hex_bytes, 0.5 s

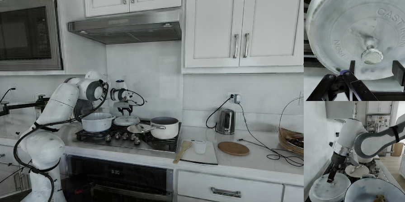R -238 360 1419, 7 92 39, -98 0 17, 60. Camera 476, 0 16 99, 100 1 0

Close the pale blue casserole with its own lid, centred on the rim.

82C7FE91B7FA7F07F1C45
